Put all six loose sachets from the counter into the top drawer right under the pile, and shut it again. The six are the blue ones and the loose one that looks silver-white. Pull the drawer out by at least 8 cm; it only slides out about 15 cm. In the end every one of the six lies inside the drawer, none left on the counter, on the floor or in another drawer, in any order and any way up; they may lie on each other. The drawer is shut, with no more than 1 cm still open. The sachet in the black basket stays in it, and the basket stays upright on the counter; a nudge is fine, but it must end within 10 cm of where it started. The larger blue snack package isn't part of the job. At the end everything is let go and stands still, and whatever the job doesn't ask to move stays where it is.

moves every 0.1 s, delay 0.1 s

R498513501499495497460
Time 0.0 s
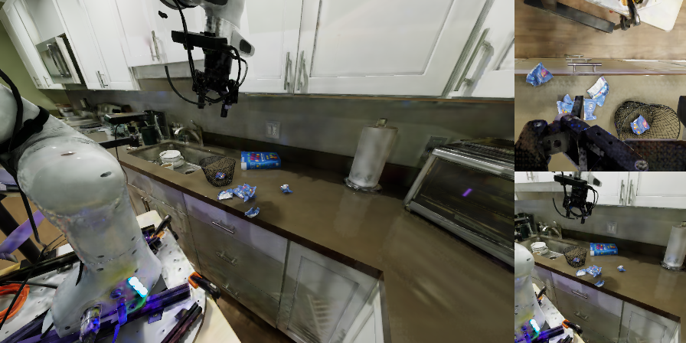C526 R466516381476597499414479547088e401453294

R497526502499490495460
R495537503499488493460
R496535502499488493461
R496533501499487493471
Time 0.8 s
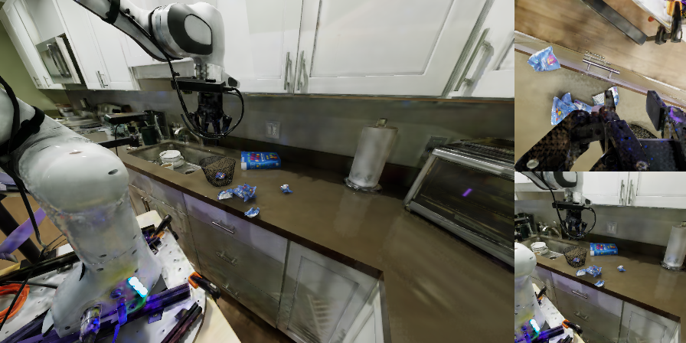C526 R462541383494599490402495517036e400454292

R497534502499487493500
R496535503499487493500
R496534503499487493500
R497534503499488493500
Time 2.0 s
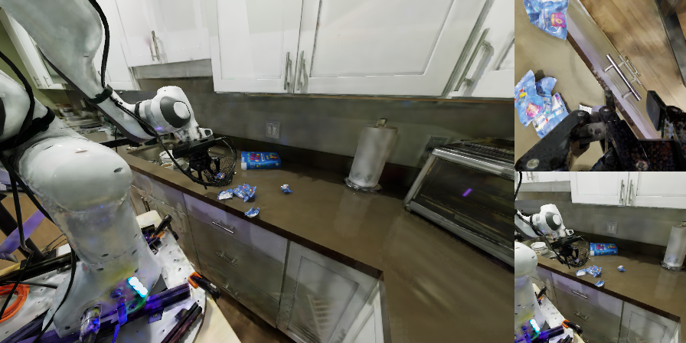C526 R457584385530595491411524461036e404450304

R500535503501490492500
R499536502501490492500
R500535502501489492500
R500534503502489492500
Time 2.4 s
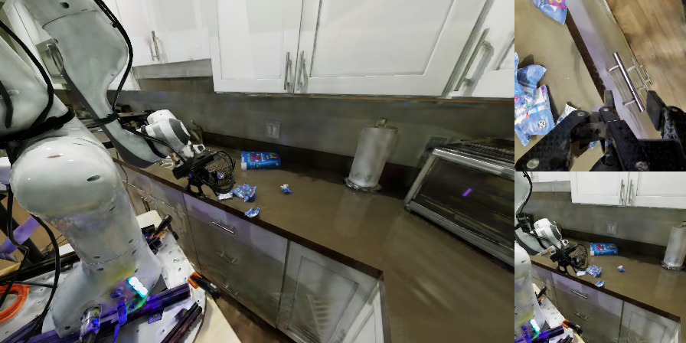C526 R457599386541591496421534448036e408449321

R500535504502489491500e556505546
R499539504503489490500e569511546
R500542504504488489500e572518548
R500542505505488490500e568526548
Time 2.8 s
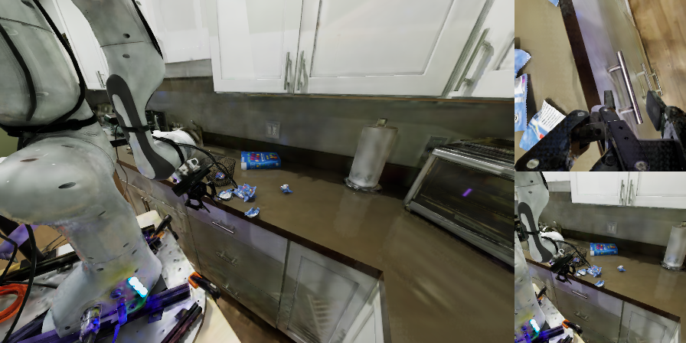C526 R457611385552586504434542438036e425451337

R500535505505490492500
R501520502502495495500
R500514502502496496500
R500514502501495496500
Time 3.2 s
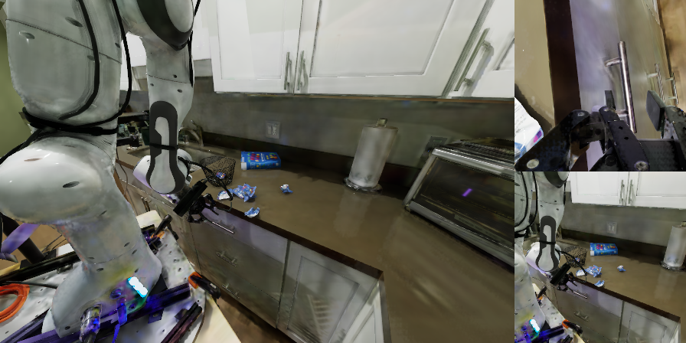C526 R457624386559580514447551432036e445461352

R500517500502496496500
R501514500501497497500
R501506502
R500505501501499499500
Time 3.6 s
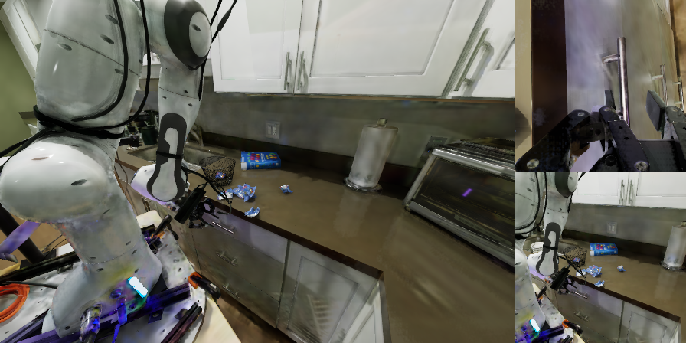C526 R456629386562576518453554430036e451467359

R501506501501498498500
R500509500501498498500
R500509500501498498500
R501506501
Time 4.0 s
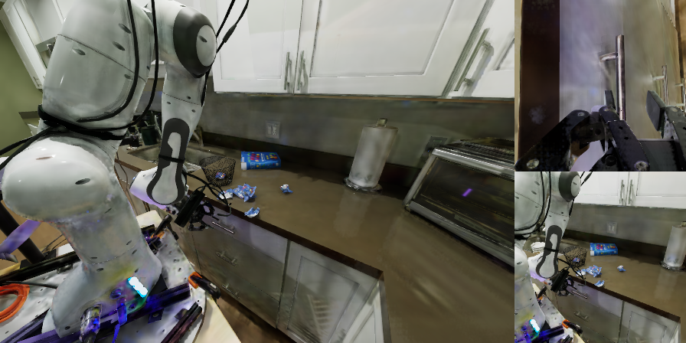C526 R456632386563575520457556429036e452471362

R500504500e497504507
R500504501501499499500e496503507
R499502502
hold
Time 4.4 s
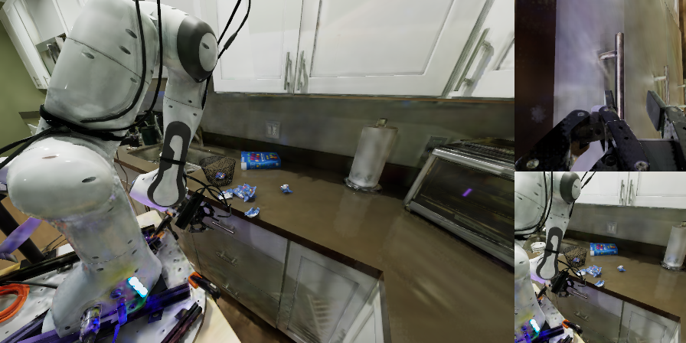C526 R456633386564574522459557429036e452473364

hold
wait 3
R507508502
R512514504
R513517505
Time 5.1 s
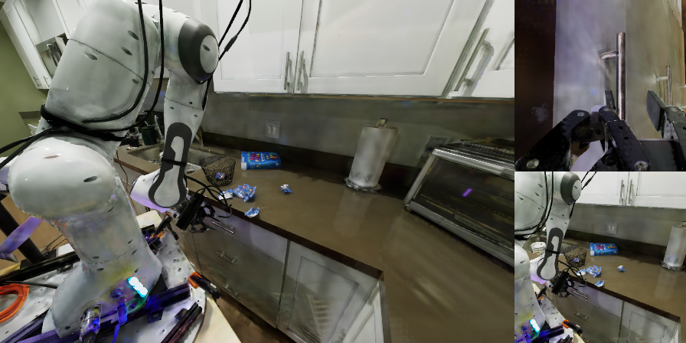C526 R458635387564573522459558429036e453474365

R507511504
R505506503
R505505502
R505507502
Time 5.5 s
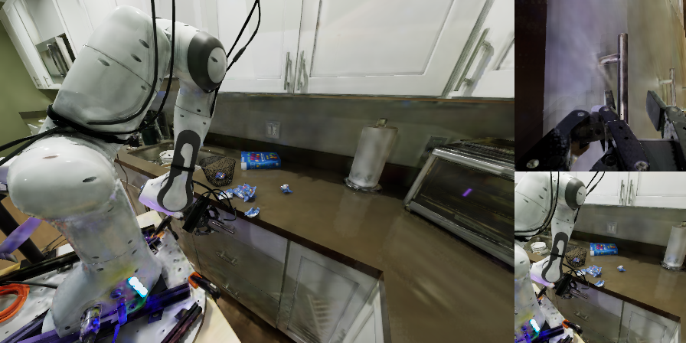C526 R462639388564574522459557429036e457478367

R504507502
R504506502
R503503501
R503503501
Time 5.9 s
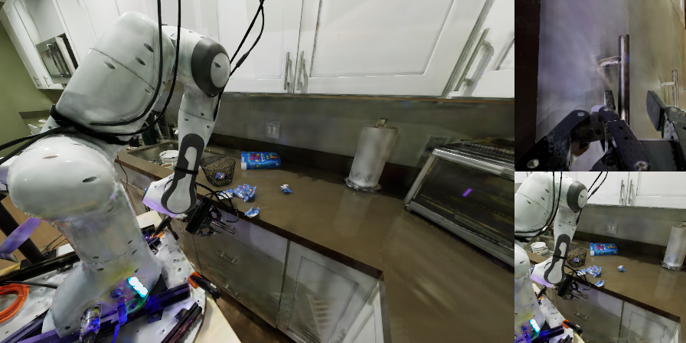C526 R463642389564574522459557429036e459481368

R503504501
R502503501
R500502501
hold
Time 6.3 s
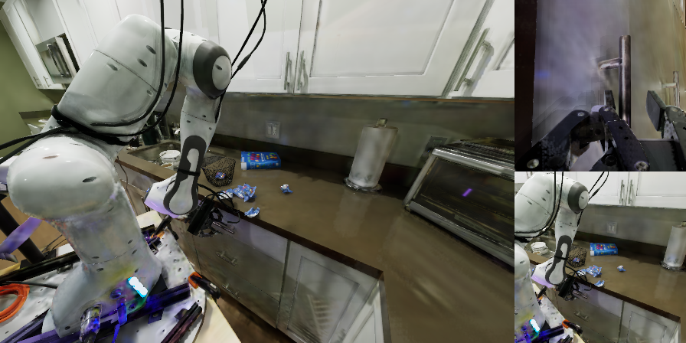C526 R464643389564574522459557429036e460482368

hold
R500500500500500500464
R500500500500500500464
R500500500500500500467
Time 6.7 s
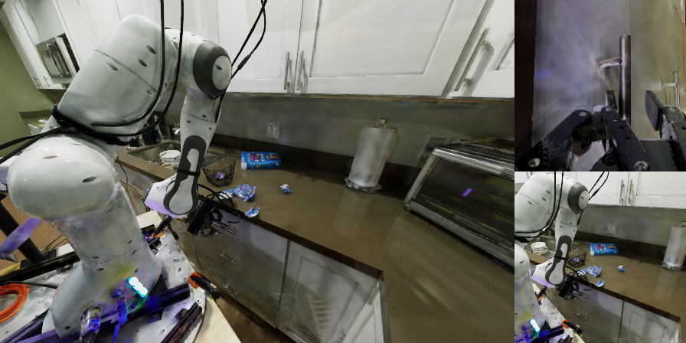C526 R464643389564574522459557429029e460482368

R500500500500500500477
R498502497499500501486
R497503496499500501489
R497503496499500501489
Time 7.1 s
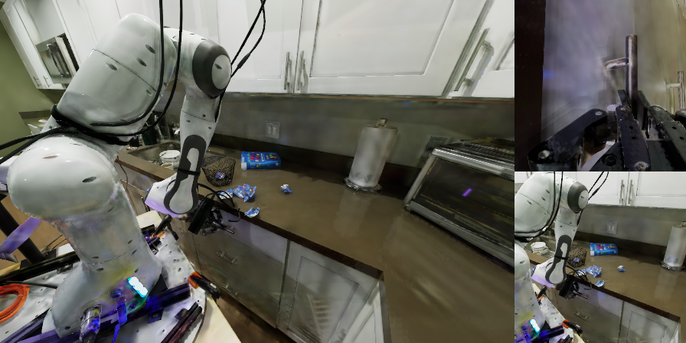C526 R465642390565573523459558430012e459482368

R497503496499500501489
R497503496
R498503496
R498503497
R498503497
R491502486
R486502476
R486502477
R488501480
R493501488
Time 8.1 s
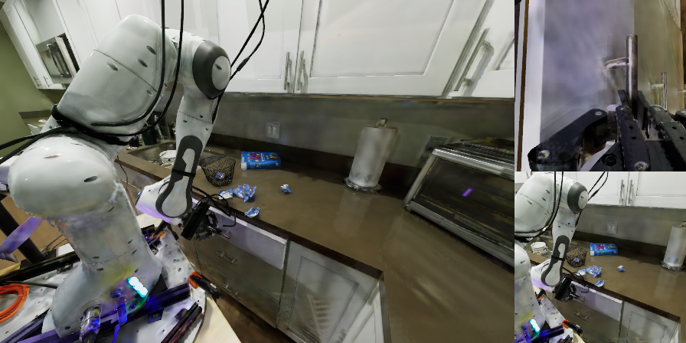C526 R461642383564573523459557429012e459482369

R494501489
R493501488
R493500488
R494500491
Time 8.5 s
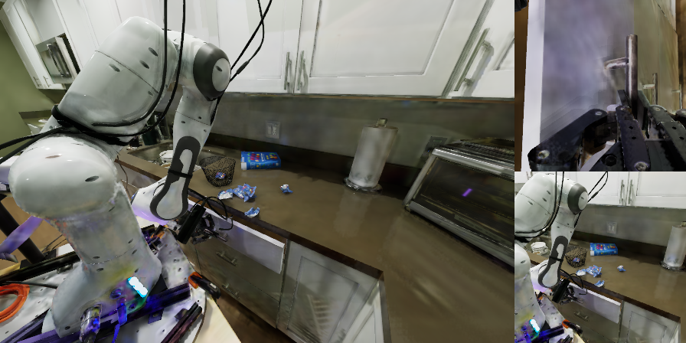C526 R458642379564573523459558429012e459483370

R495500493e494499504
R495500492e493499505
R496500494
R497500494
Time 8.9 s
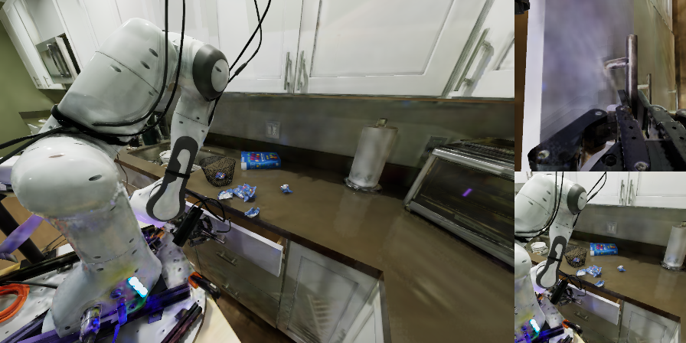C526 R457642376564573523459558429012e457483371

R498500496
R498500497
R498500497
R499500498
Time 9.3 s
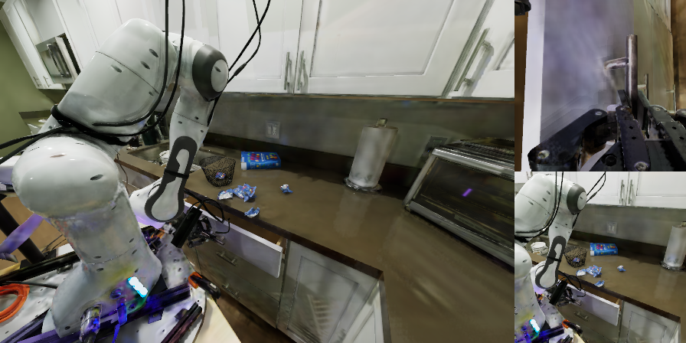C526 R456642375564574523459557429012e457483371

hold
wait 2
R498498497500500500533
R497497495500500500533
R500486493500500500531
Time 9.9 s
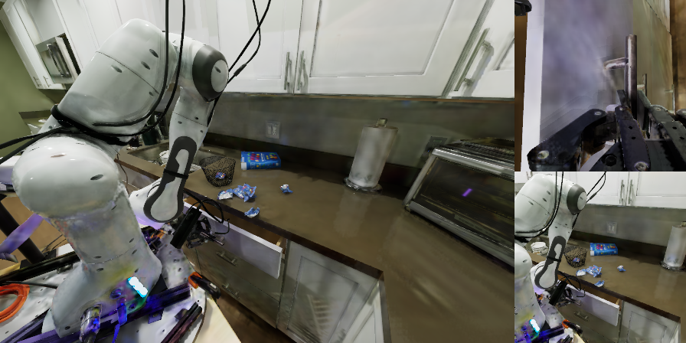C526 R455642374564574522459557429018e456482370

R505476496500500500522
R507458499497501500513
R507449501495501501500
R506451510491501501500
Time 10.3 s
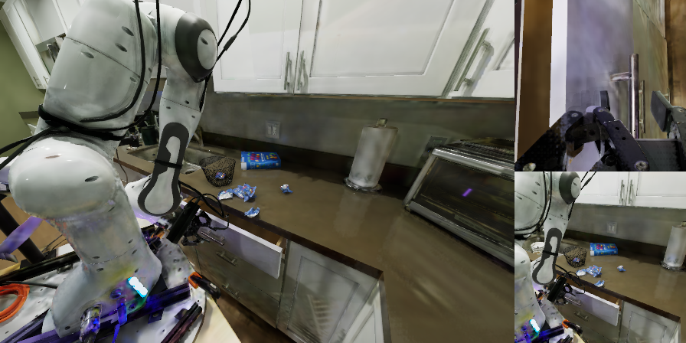C526 R457631372563575519457555428045e450470362

R506460514488502502500
R507479523486503503500
R510491526486502503500
R509509519490502502500
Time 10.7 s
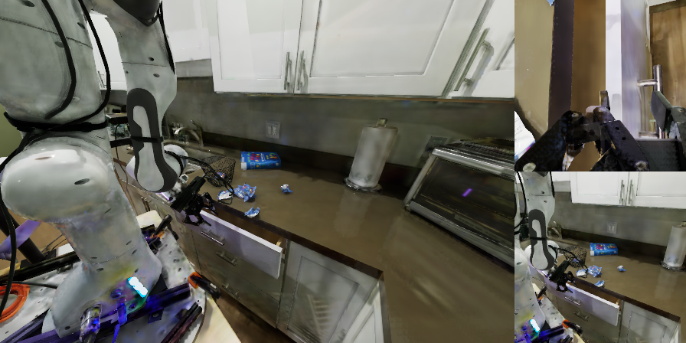C526 R459617378561579505454541421045e434455346

R505520515494501501500
R502525506
R502522506
R500511500499499501500e505508511
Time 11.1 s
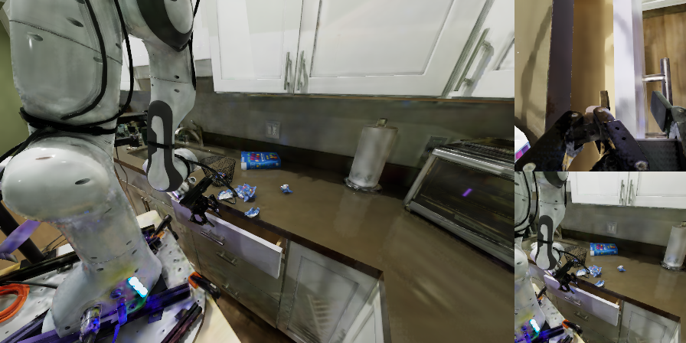C526 R460625382560580497452533419045e444461353

R497503495497500502500e496500503
R494497491495500503500
R490498484493500504500
R486499476490500506500
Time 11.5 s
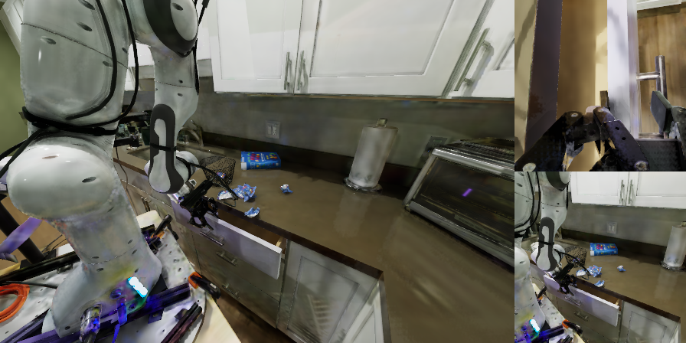C526 R459627379557582493451527417045e444463356

R485499474489500506500
R488499480492500505500
R491499486494500504500
R494498490495500503500
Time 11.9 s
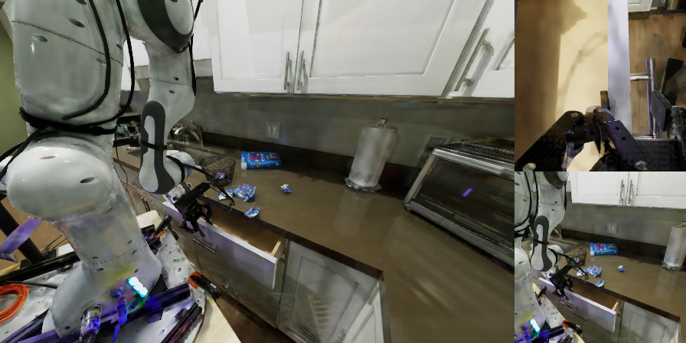C526 R453628370551584482450512414045e443461354

R495498491495500503500
R495498491496500502500
R497499494
R498499495498500501500
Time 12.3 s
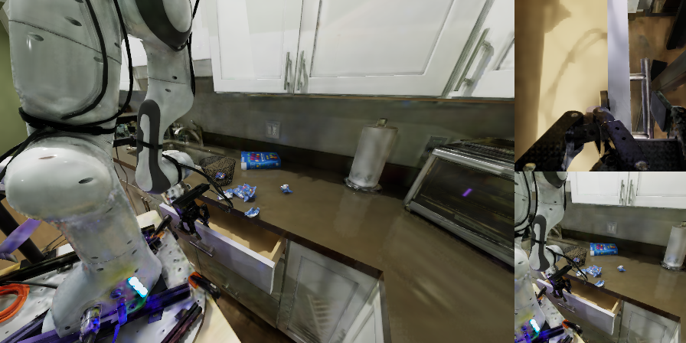C526 R451627366548585477449505414045e443461353

R498499496498500502500
R497499494497500502500
R496499493497500502500
R497499495
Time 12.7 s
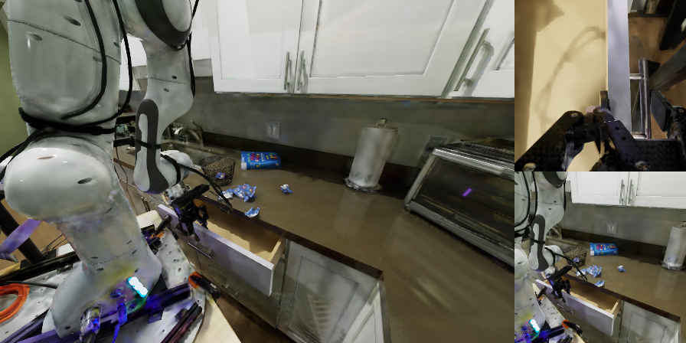C526 R449627364547585474449502414045e443461353

R498499497
hold
hold
hold
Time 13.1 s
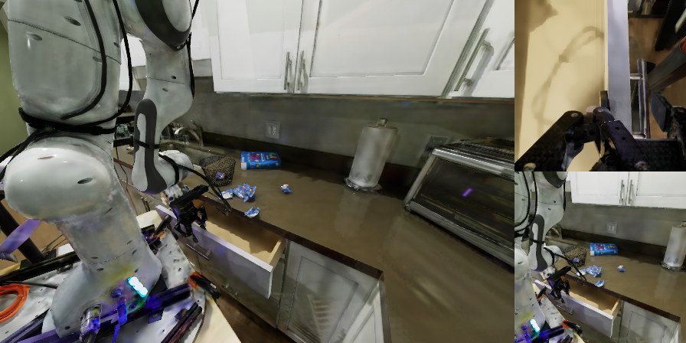C526 R449627363546585473449500414045e442460352

hold
R501485502494500504540
R502471503488500507540
R509461510491506506540
R511463513496512503532
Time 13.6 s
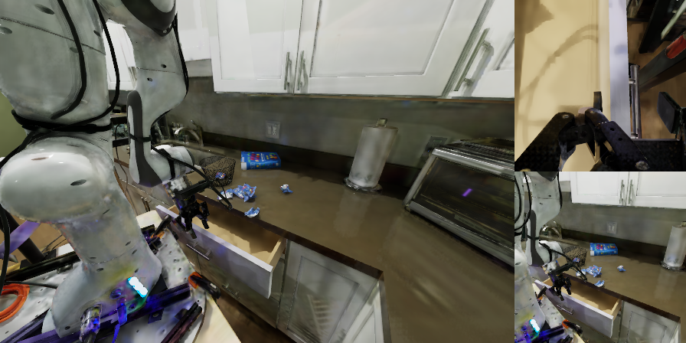C526 R450620364540584464448489415061e436456346

R513473513500516501522
R515479514503518499514
R515482514505518498500
R515481513505518498500
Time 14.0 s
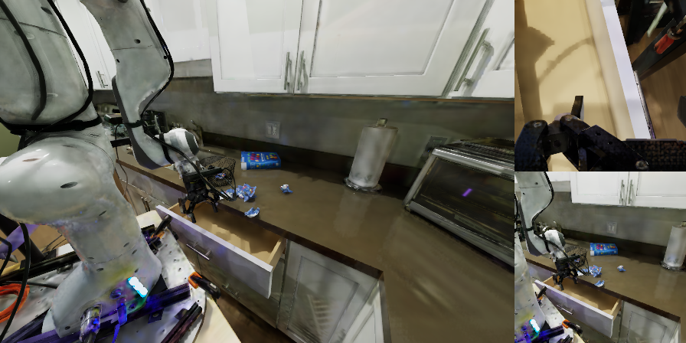C526 R455609369530585457429491430088e425451337

R515481513505517497500
R514483513504517498500
R515485511505518498500
R515486510505518498500
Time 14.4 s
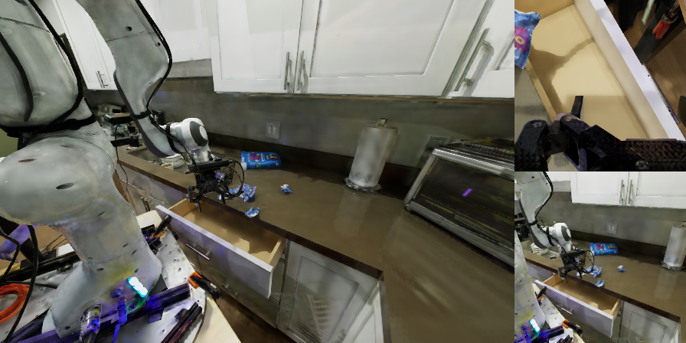C526 R461602374522588457412498452088e421450334

R514488507505517497500
R513490506504517497500
R514492505505518498500
R514493505505518498500
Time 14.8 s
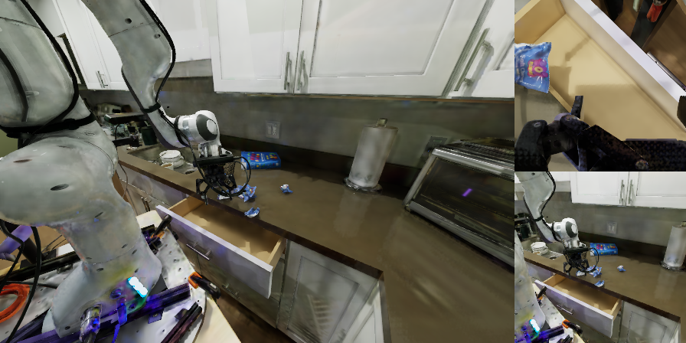C526 R467598376514590459403505477088e421449332

R513494503505517498500
R512496502505517497500
R512498501505518497500
R513499501505518497500
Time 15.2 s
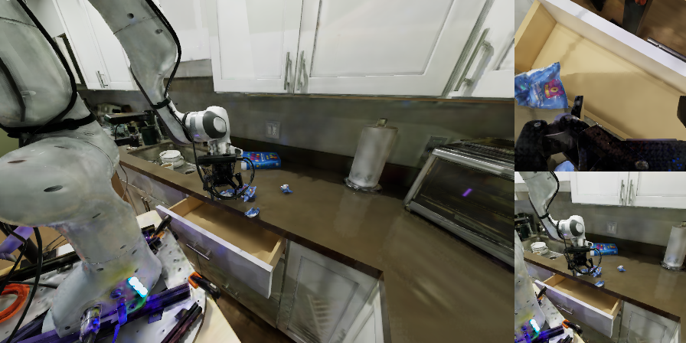C526 R472596376507592463401509505088e422449331

R513500501505518498500
R513500501505518498500
R513500500505517498500
R513500500505517497500
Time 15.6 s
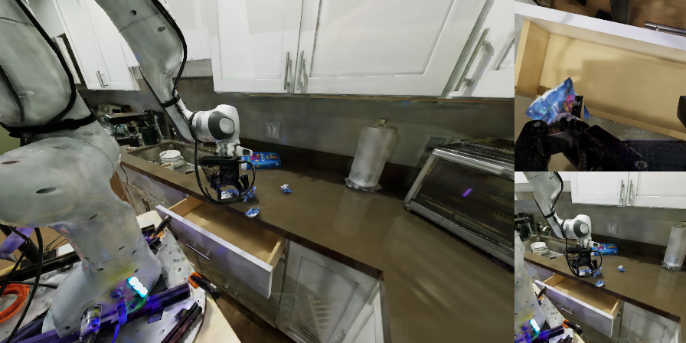C526 R477596376501595468406512532088e424449331

R512500500506518497500
R513500500506518497500
R513500500505517497500
R513499500505517497500
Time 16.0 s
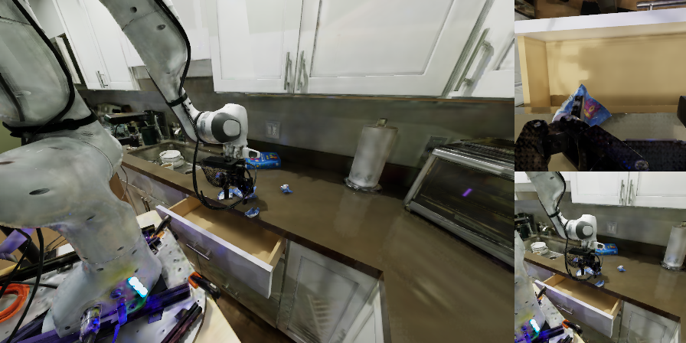C526 R482596375498597476419512557088e425449330

R512500500505518498500
R513500499506518498500
R513500499505517497500
R512500500505517497500
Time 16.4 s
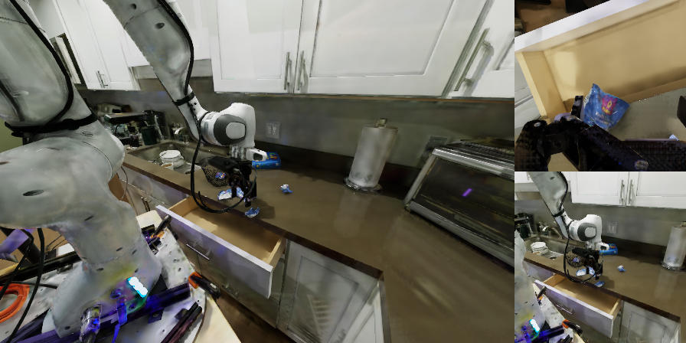C526 R487596375496599484438510578088e426449329

R512500500505518497500
R513499500506517497500
R508500499503509498500
R506500500503508499500
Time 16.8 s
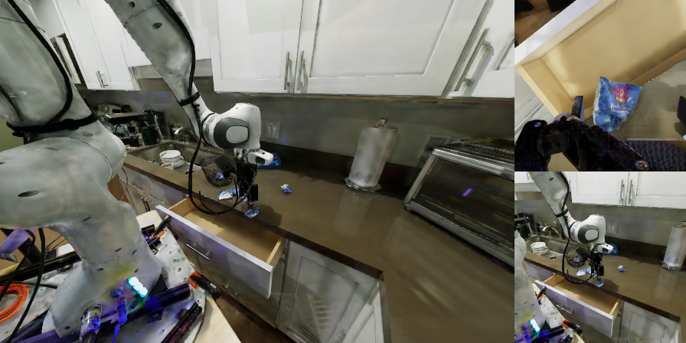C526 R492596374497600492459506591088e426449328

R507499501503511499500
R509499500503510498500
R508500500502509498500
R507500501503510498500
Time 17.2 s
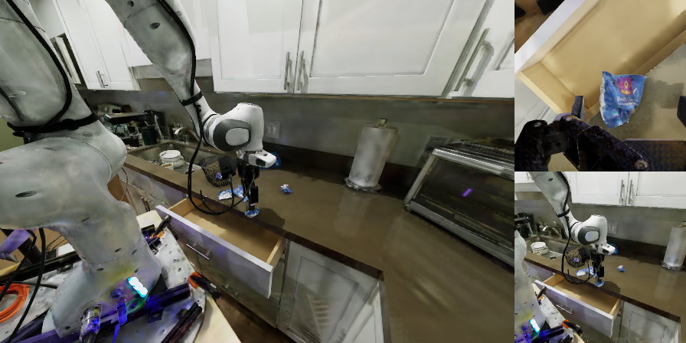C526 R494596374498600496473503596088e427449328

R506500500502506499500
R504500500502504499500
R504500501502504499500
R504500500501503500500
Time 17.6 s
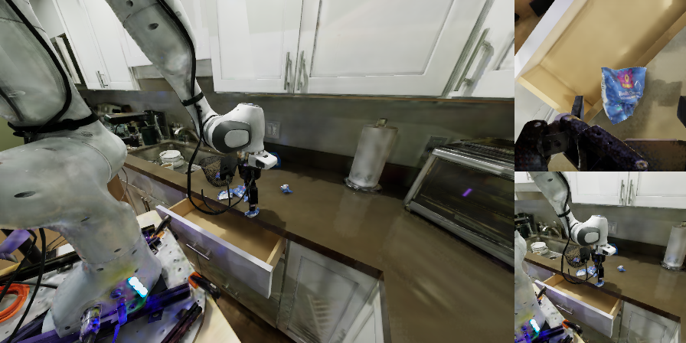C526 R496596374500600499482501598088e427449328

R503499500500502500500
R502499502
R502500501
hold
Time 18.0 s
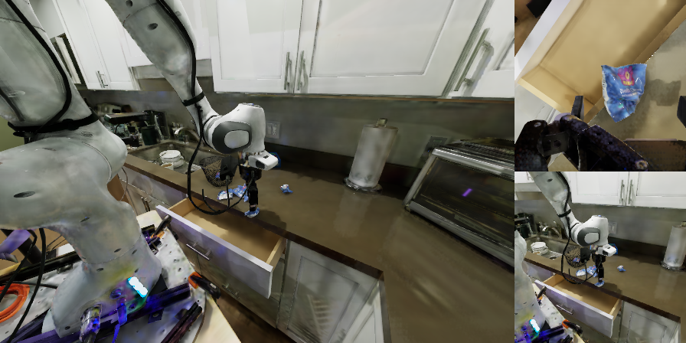C526 R497596374500600500485500599088e427449328

hold
hold
hold
hold
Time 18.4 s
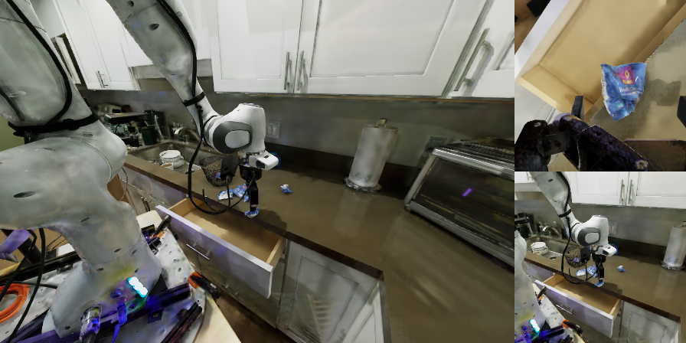C526 R497596374500600500485500599088e428449328

hold
R501506501500505500487
R501512502500510500487
R502519502500508500490
R502519501500504500500
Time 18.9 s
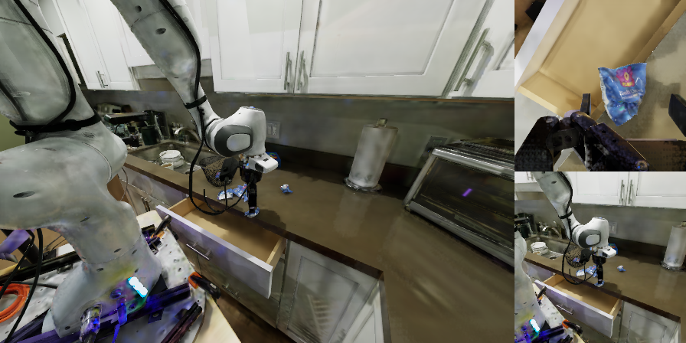C526 R497599374499600500493500600075e431450329

R502516501
R501511501501501499500
R501509500
R500508499
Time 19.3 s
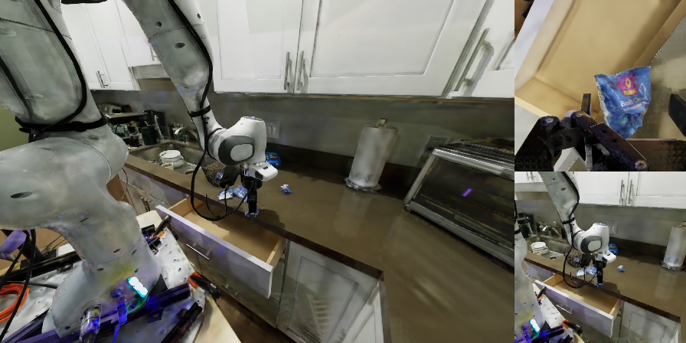C526 R497606374499600500496500600075e438452330

R500508500
R501508500
R501507500
R501506500
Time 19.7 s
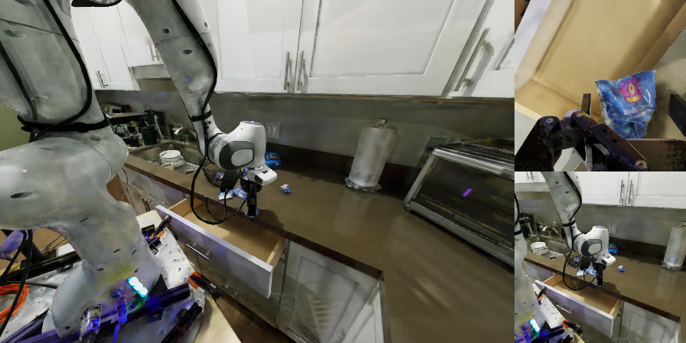C526 R497609374500600500496500600075e442453331

R500505501
R500503501
hold
hold
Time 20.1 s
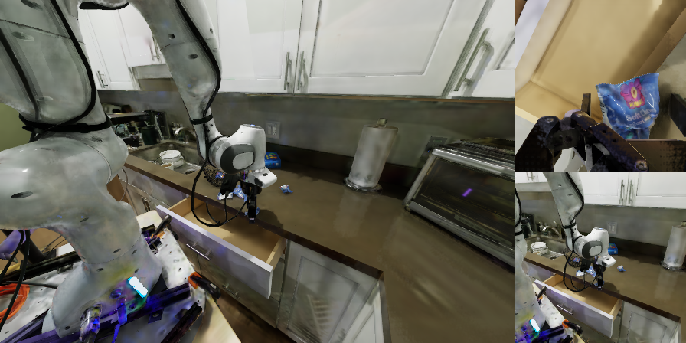C526 R497611374500600500497500600075e444453332

hold
hold
R500499500500500500460
R500499500500500500460
R500499500500500500460
